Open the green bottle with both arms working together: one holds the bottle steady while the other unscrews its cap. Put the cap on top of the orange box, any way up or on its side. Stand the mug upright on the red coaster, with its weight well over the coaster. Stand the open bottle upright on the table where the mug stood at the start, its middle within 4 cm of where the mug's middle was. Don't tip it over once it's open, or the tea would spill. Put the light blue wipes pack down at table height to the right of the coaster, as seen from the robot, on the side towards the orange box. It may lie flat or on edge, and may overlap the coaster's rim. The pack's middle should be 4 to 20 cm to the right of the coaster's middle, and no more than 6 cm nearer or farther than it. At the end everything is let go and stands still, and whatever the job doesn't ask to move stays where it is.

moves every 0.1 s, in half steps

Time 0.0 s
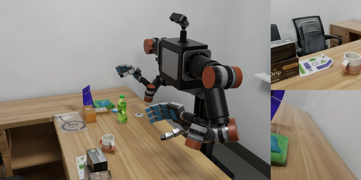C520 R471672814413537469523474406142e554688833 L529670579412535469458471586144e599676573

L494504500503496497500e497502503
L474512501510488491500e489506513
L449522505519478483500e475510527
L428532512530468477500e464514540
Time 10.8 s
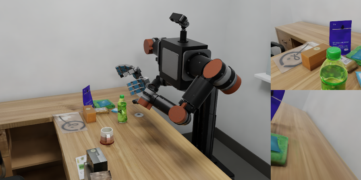C520 R471672814413537469523474406141e554688833 L497676704407535490480474594113e564665605

L508574537476512525500e484478492
L505576521475510527500e486478491
L503572510476510525500e486478491
L500566500477510523500e486480493
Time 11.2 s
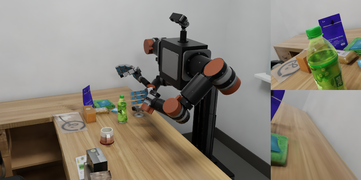C520 R471672814413537469523474406141e554688833 L497692708401513493491489599113e561660603

L496554492479508522500e490482492
L498544489483506517500e492486493
L497532490487506512500e493490495
L498518493493502508500e496494499
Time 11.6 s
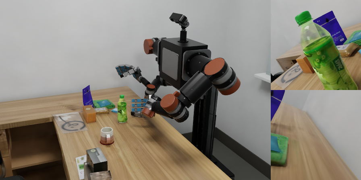C520 R471672814413537469523474406141e554688833 L496700706400501497497499600113e559657602

L499506497e498498499
hold
hold
hold
hold
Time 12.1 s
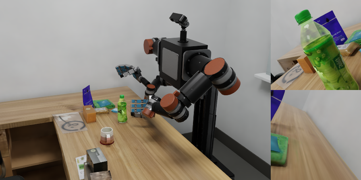C520 R471672814413537469523474406141e554688833 L496701706400500496496500600113e559657602

R500484500500500500460
R500470500500500500460
R491452497499500502478
R481438493500500500473e492502474
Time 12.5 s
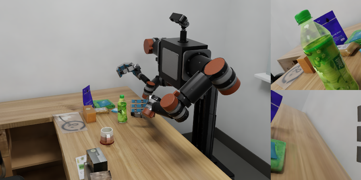C520 R470666814413538469523475406070e553688832 L496701706400500496496500600113e559657602

R457438484508488495500e482504491
R435444479518478492500
R426440475522476493500
R424442475520476490500
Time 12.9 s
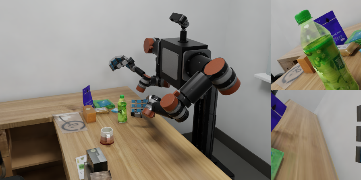C520 R455651808422550462536486408067e543689833 L496701706400500496496500600113e559657602

R424442475520474490500
R422440474520474490500
R424440475520476490500
R423438472520474490500
